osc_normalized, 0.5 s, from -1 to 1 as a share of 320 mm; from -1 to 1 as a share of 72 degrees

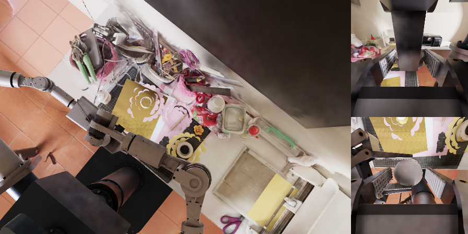R 198 97 179, 0 0 -100, 2 -100 0, 68. L 198 103 175, 3 -99 -10, -100 -3 2, 55. Camera 341 -69 1247, 6 5 -100, 63 -77 0

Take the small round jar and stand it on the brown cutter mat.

[0.000, 0.006, -0.004, 0.005, 0.000, 0.001, -0.17, -0.001, 0.000, -0.002, 0.001, 0.000, 0.000, -0.20]
